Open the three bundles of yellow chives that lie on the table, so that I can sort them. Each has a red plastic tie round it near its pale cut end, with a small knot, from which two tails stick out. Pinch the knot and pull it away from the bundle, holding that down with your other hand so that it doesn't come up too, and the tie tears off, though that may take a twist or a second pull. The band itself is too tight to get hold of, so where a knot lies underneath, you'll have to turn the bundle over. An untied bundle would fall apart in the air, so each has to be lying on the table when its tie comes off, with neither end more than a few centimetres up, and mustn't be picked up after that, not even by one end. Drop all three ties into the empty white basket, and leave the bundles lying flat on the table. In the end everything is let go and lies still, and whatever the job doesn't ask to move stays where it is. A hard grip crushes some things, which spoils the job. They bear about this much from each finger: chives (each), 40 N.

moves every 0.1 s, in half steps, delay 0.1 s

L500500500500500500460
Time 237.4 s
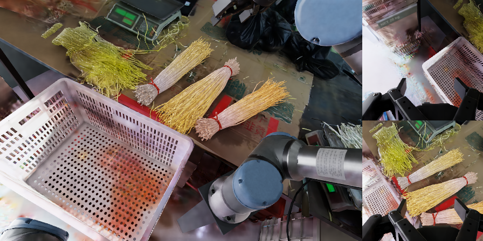C556 R543564375476588542589502546087 L378566289480588543589498546088

L500500500500500500460
L500500500500500500460
L500500500500500500460
L500500500500500500472
L500500500500500500479
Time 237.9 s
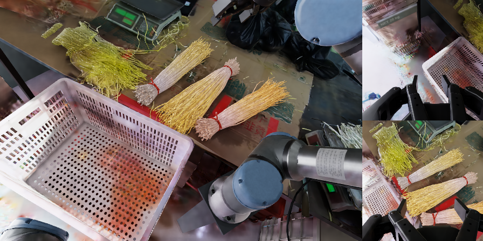C556 R543564375476588542589502546087 L378566289480588543589498546041

L500500500500500500491
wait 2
R499500502
R496504502500496497500
R491506506498490496500
R487510508497486493500
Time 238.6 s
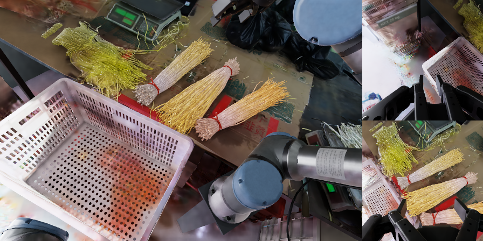C556 R542565376477588541588502547087 L378566289480588543589498546026

R483514513497482490500
R478518516497476488500
R474522519493472485500
R470524521493468485500
R469530522492464487500
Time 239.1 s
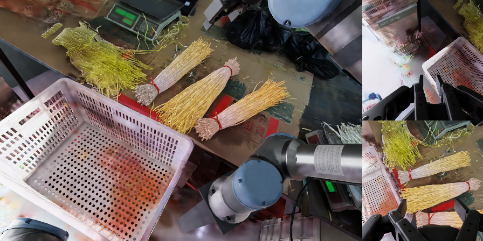C556 R537569379478592534579496562087 L378566289480588543589498546026

R467534525492460487500
R466538530491458486500
R463542530491456486500
R464546533488454489500
R464552533487450491500
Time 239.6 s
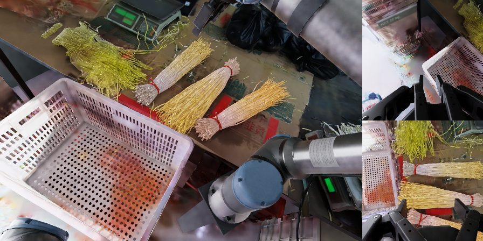C556 R530578385480596520554494584087 L378566289480588543589498546026

R464554536486448492500
R464560536487448493500
R465562539487448498500
R466566540487448501500
R468568541488446503500
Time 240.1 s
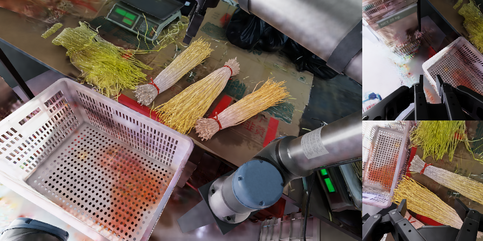C556 R521591393480598501515502599087 L378566289480588543589498546026

R470572538487448505500
R473574537487448508500
R475574539486450512500
R478576538488452513500
R479576536488454516500
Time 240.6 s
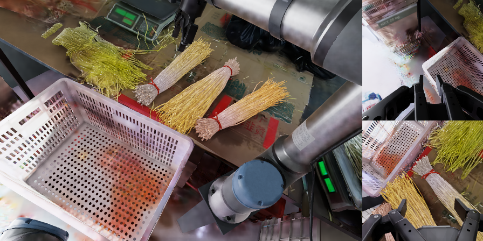C556 R515608402477596481473512596087 L378566289480588543589498546026

R481576533490456517500
R484574533490458520500
R488572531492462519500
R490570527493466520500
R491568526493468520500
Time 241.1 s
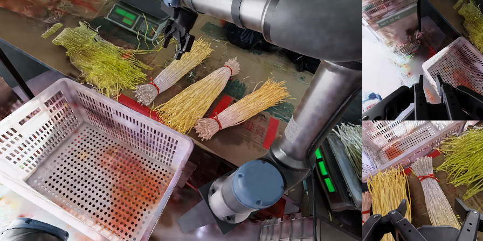C556 R511625409473590466441513580087 L378566289480588543589498546026

R492564524495470521500
R494558523496474519500
R496552516497478518500
R497546515497482515500
R498540513498484513500
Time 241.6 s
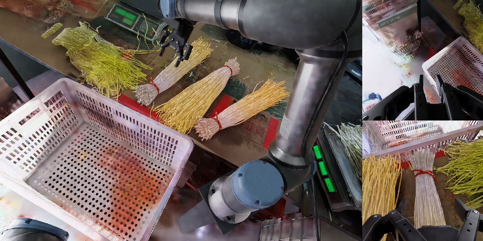C556 R510639414468584456424505565087 L378566289480588543589498546026

R499532512497488510500
R499522509499492509500
R499512504498496506500
R499506502
hold
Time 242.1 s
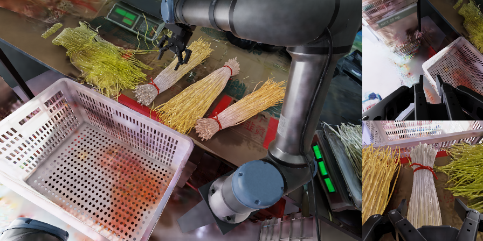C556 R509645415465581452419500559087 L378566289480588543589498546026

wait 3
L500500503
L499498512500498497500
L499498526500498493500
L496498544499496487500
L497502559499496484500
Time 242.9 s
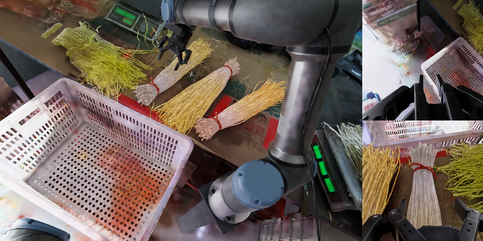C556 R509645415465581452419500559087 L378566292482589543588496547026

L500504576497494483500
L505510592496492482500
L512514610495492479500
L523524625492490477500
L537534640491490479500
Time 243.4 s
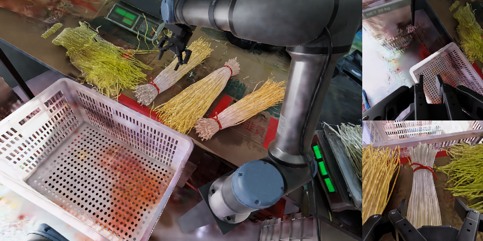C556 R509645415465581452419500559087 L379568312493592539584484552026

L554546655488488479500
L571558665487488481500
L594570671484488481500
L618584671483488486500
L642596669482486487500
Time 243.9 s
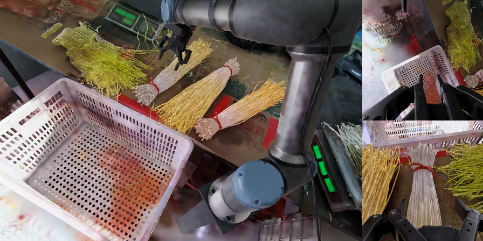C556 R509645415465581452419500559087 L395581348505596529576477561026

L662606658481486492500
L680614647481486492500
L696622628484486496500
L704626610484486498500
L708628588484488501500
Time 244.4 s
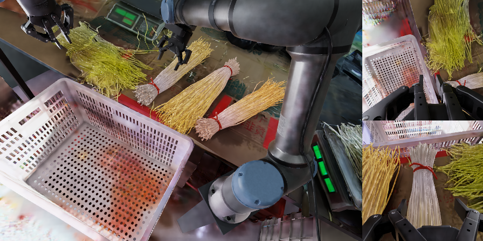C556 R509645415465581452419500559087 L434606382508598516567482572026

L701624566487490501500
L692620544489490502500
L674608529492490504500
L653596516492492504500
L625580508495494504500
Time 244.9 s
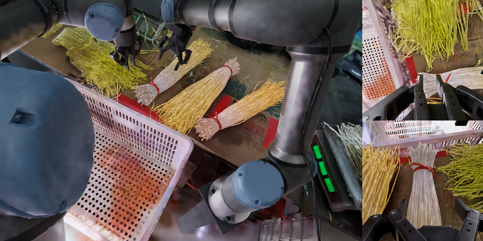C556 R509645415465581452419500559087 L478633395506600508560490579026

L594560503496496502500
L556536501
L524516500
L504506501
hold
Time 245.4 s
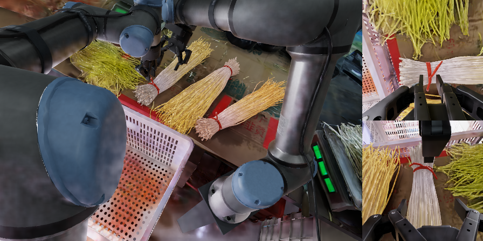C556 R509645415465581452419500559087 L494643395504600506559493581026

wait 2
R510506497 L507504497
R519514491501498498500 L513506495
R520514490 L513506495
R512518494 L509506494
R504522498 L508506496
R504532498 L508506496
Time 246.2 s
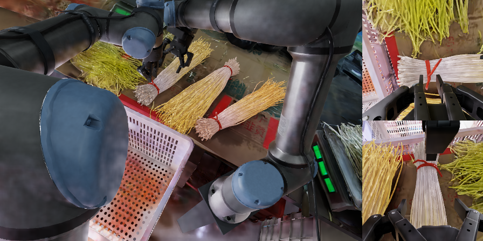C556 R512648414466581452419500558087 L496643394504600506559493581026

R504534498 L508504496
R504534498 L508504496
R504526498 L508504496
R502524497 L504508498
R501524498 L502512501
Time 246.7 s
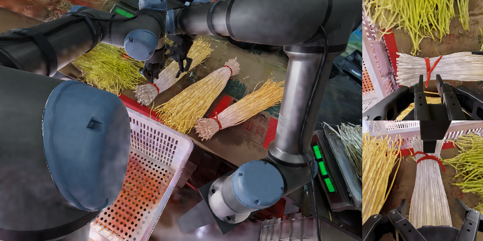C556 R512655414466581452419500558087 L498644394504600506559493581026

R501528498 L500518500
R501528498 L502516501
R501522498 L501516498
R501518498 L501518498
R501512498500500500485 L501518498
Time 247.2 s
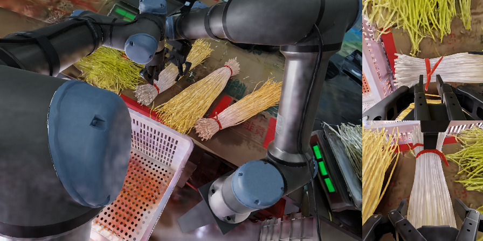C556 R512660414466581452419500558087 L498647394504600506559493581026

R501508498500500500485 L502518501
R501504498500500500460 L502516501
R501502498500500500460 L503518500
R501502498500500500460 L501516498
R502500497500498500460 L501514498
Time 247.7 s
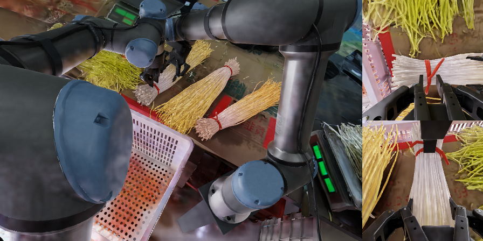C556 R512661414466581453419500558062 L498651394504600506559493581026

R502500497500498500460 L500510500
R502500497498500499460 L500508500
R502500497498500499460 L501508498497498500474
L501506498497498500474
L501506498498498499475
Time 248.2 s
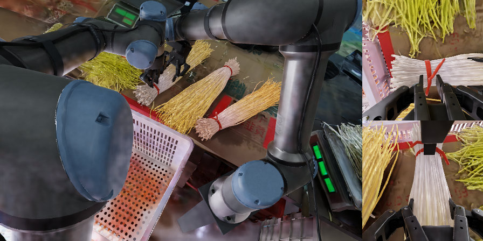C556 R512661414466581453419500558060 L498651394504600506558493581018

L499504492498500499490
L499504492497500500491
L499502492499500502491
L497498493
L499492494
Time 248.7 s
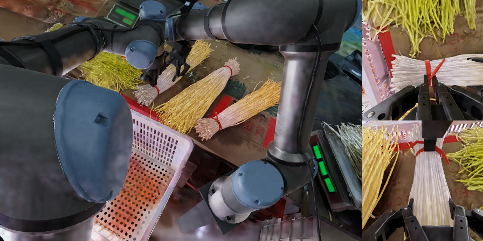C556 R512661414466581452419500558060 L498651394504600506558493581010

L497486493
L499480494
L499478494
L501474498
L502472501
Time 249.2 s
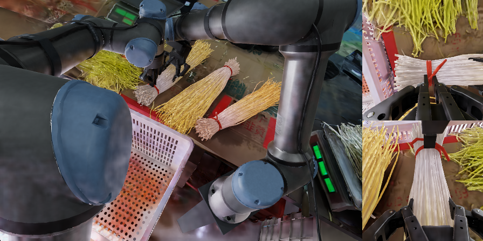C556 R512661414466581452419500558060 L497650393503600505558494581010

L502468501
R502504501 L503466502
R502504501 L503464502
L500478500
L500478500
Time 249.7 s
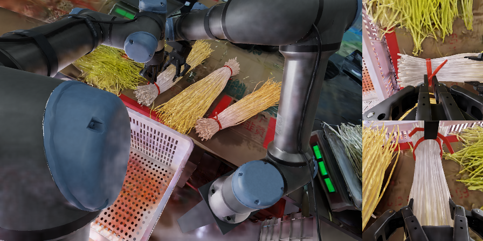C556 R513661414466581452418500558060 L497645393503600505558494581010

R499502502500500500528 L500474500
R499500502500500500528 L502470501
R499488502500500500528 L502464501
R500476500500500500522 L502464501
R500466500502500501509 L500464500
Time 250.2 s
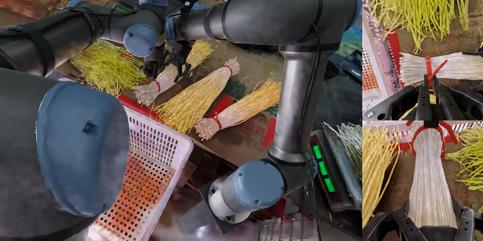C556 R513661414466581452418501558083 L497640393503600505558494581010

R499462502 L502464501
R499462502 L502464501
R499462502 L502464501
R499462502 L500464500
R499462502 L500464500
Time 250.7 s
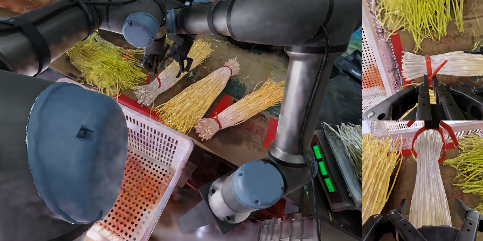C556 R513653414466581452418500558087 L497633393503600505558494581010

R499462502 L500464500
R499462502 L502464501
R499468502 L502468501
R499480502 L502480501
R499490502 L500490500
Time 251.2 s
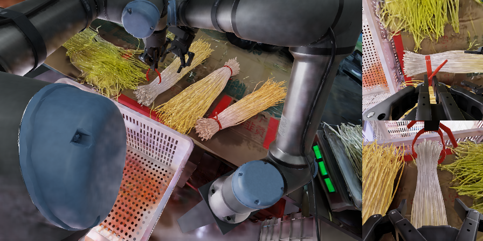C556 R513646414466581452418500558087 L497627393504600505558494581010

R499494502 L500494500
R499496502 L500494500
R499496502 L500496500
hold
hold
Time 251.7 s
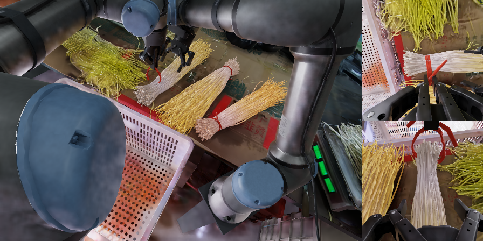C556 R512646414466581452418500558087 L497626393504600505558493581010

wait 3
L496498495
L488494479
L474490457
L462486433
L453484412
L447486393
L443492378
